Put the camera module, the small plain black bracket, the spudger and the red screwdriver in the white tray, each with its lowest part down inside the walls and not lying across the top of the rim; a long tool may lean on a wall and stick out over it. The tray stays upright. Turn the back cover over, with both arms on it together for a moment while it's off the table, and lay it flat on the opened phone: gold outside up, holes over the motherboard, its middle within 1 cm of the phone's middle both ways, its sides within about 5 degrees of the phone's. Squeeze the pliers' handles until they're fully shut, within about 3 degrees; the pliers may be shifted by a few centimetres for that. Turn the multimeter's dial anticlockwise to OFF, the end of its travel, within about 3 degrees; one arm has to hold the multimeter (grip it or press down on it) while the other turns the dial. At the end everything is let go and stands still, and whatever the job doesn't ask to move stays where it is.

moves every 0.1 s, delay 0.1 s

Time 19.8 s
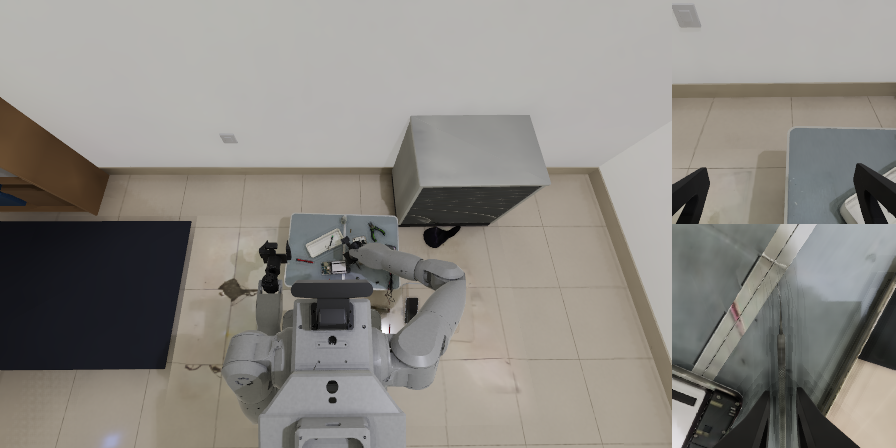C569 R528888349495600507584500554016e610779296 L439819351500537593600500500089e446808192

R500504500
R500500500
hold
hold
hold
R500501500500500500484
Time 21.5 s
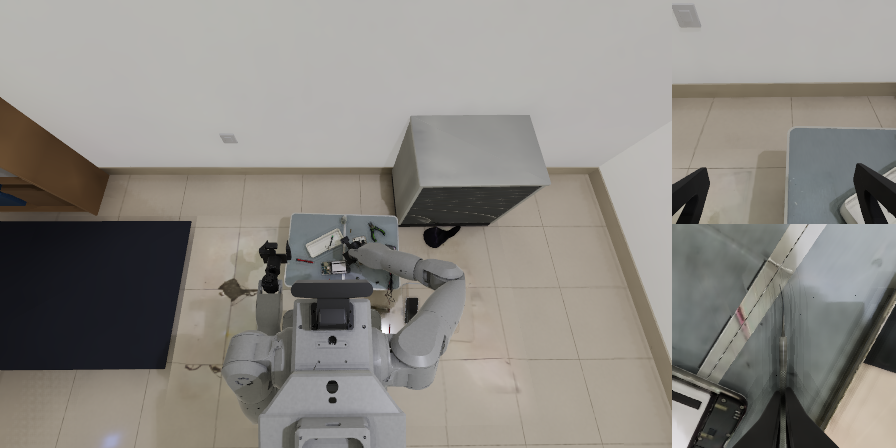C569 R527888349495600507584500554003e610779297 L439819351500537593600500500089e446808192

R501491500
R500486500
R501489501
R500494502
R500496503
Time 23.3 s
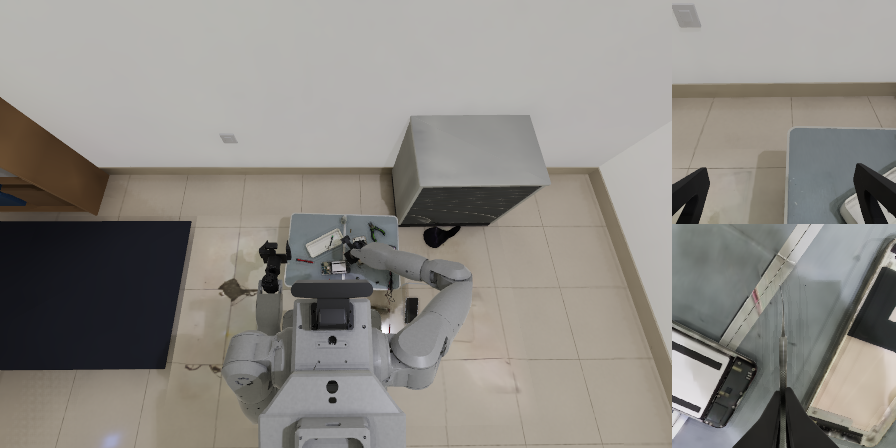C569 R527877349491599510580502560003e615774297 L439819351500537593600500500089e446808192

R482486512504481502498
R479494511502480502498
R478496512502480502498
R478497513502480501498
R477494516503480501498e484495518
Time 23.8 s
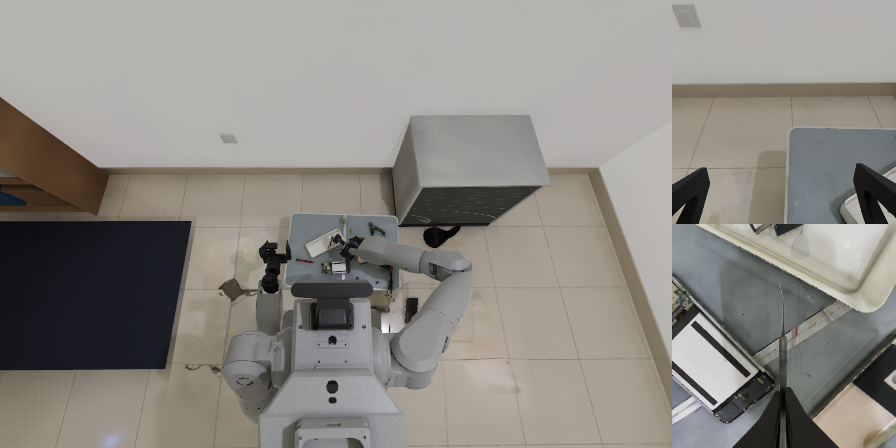C569 R518873351484598507555503584003e612768306 L439819351500537593600500500089e446808192

R476493517503480502498e483497515
R477496513502480501498
R479501506500480500498
R477497511501479500498e479496517
R474493517503479501498e478500514
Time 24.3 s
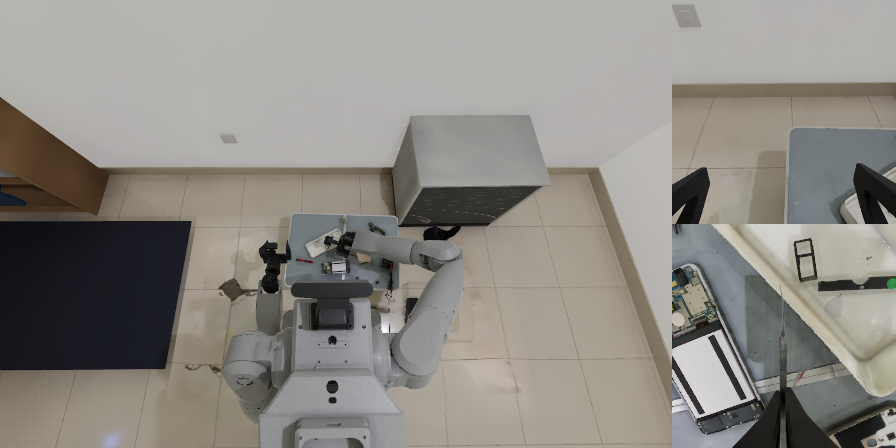C569 R509873355481598501521503598003e604764315 L439819351500537593600500500089e446808192

R475495515503480501498
R478500507500480499498
R477497509500479499498e474498514
R474494514502479499498e474503510
R474496513502480500498
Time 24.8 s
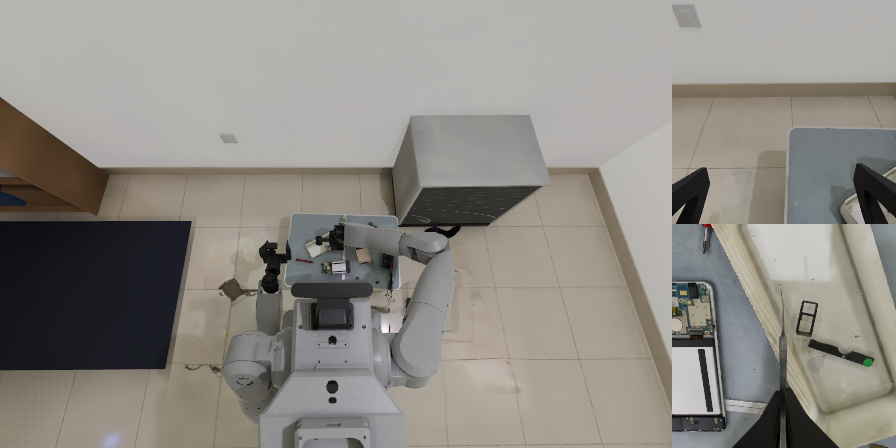C569 R499870363481598498486499599003e593762322 L439819351500537593600500500089e446808192

R477502506500479498498
R477502507500479498498e470504508
R478509510502482498498e470514502
R480519508502485498498
R490529498500491496498
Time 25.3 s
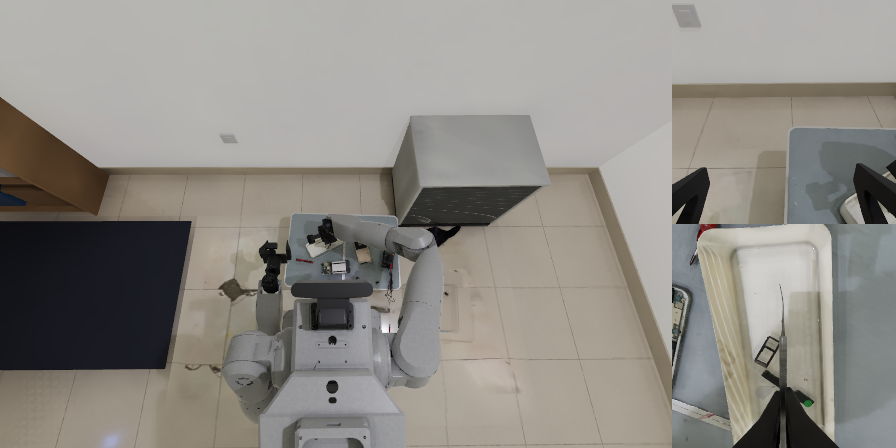C569 R489872369485599496456497590003e581764325 L439819351500537593600500500089e446808192

R494529492499496496498e483527487
R496522494e490529483
R498516493
R503517492499499499498
R500512497e496518488
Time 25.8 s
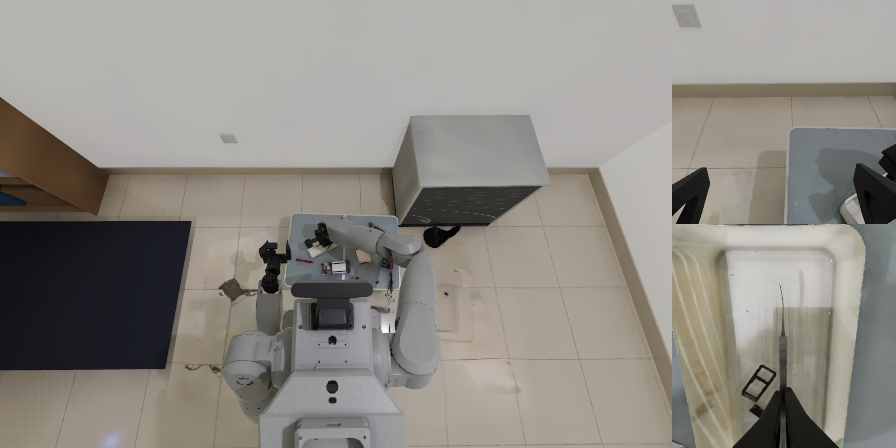C569 R489882366490599494453500588003e574773321 L439819351500537593600500500089e446808192

R499510500501500499498e495521485
R497511496
R501516489
R501514492499499498498
R498509497e493518486
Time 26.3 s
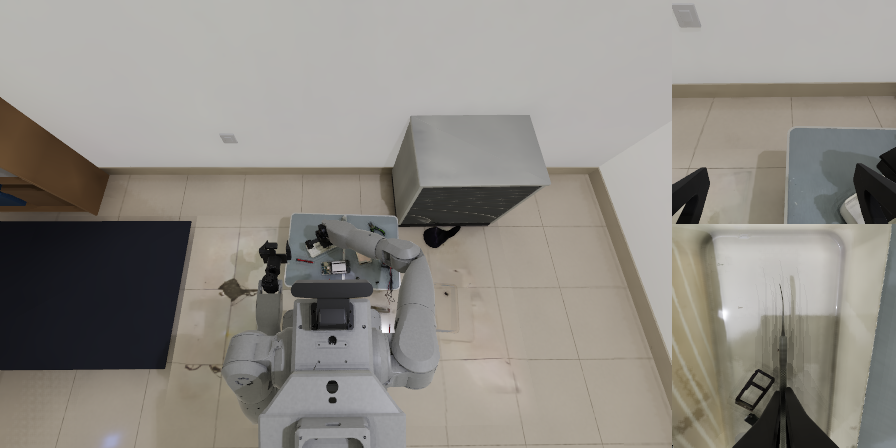C569 R489886367491600496454499589003e573778316 L439819351500537593600500500089e446808192

R496504499e494519485
R496505496499500501514
R500509490498499500510
R500506493499499499507
R498501497
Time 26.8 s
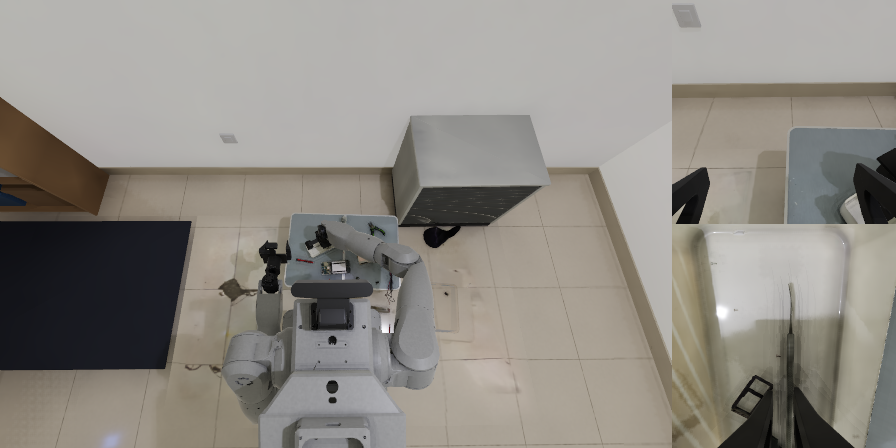C569 R489887367492600496453499588013e572782313 L439819351500537593600500500089e446808192

R498500498
hold
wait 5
R501490500
R500480500
R502466501
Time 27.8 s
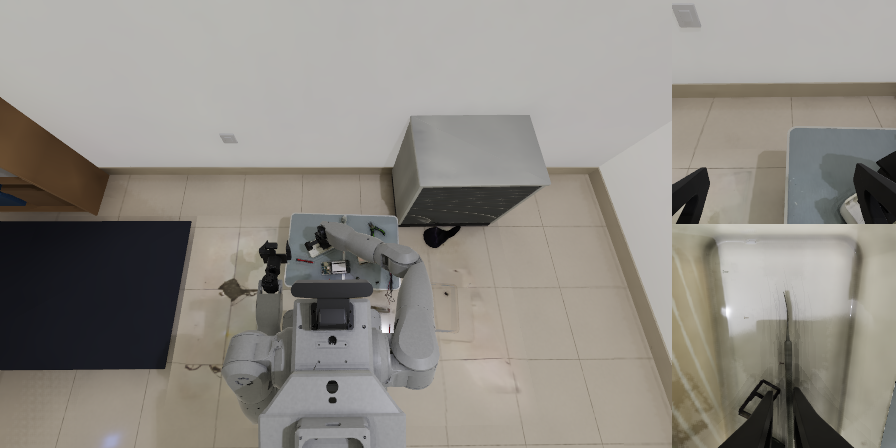C569 R488884365492600495452500588012e574782313 L439819351500537593600500500089e446808192

R506458503e524491501
R519466496501502499500e532495494
R529482488502504498500
R535494480500504497500
R537503475499504497500
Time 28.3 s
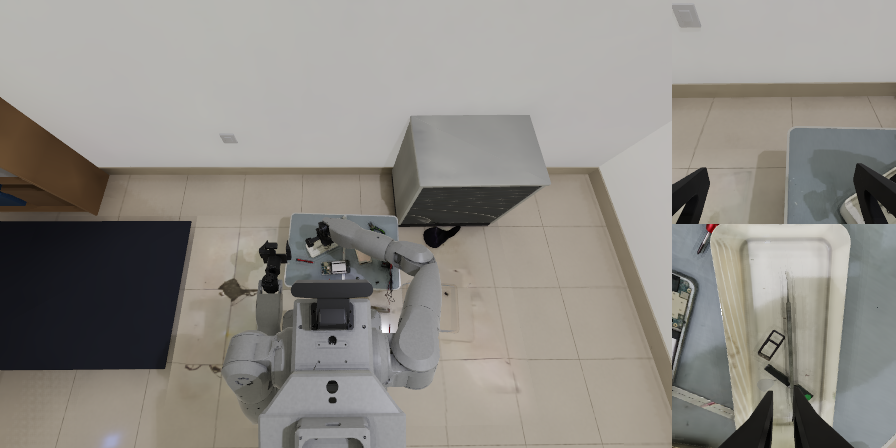C569 R494869363493600498455499589012e585778313 L439819351500537593600500500089e446808192

R535503477500504497500
R535503478501504497500
R525503485501503498500e522505483
R525503485501503498504e522506481
R528504479500503498500
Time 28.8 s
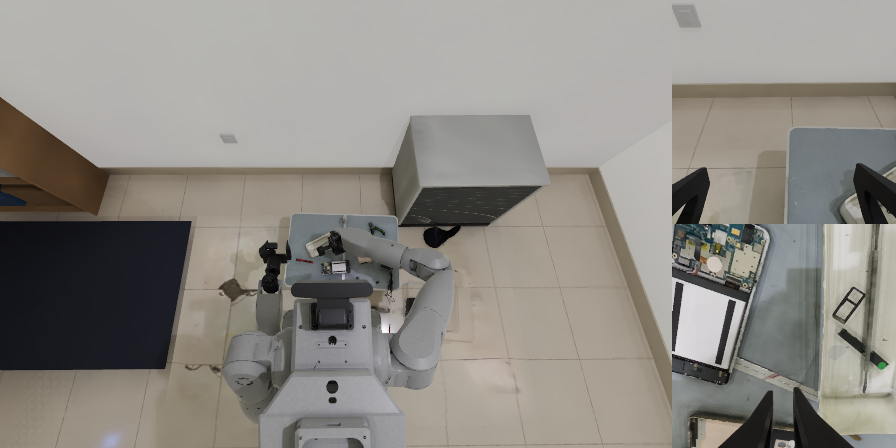C569 R508870355498600499461500592013e599778306 L439819351500537593600500500089e446808192

R532503475500503498500
R527503485500503498500
R528504485501504497500
R529503483501504497500
R532502478501504498500e526501475
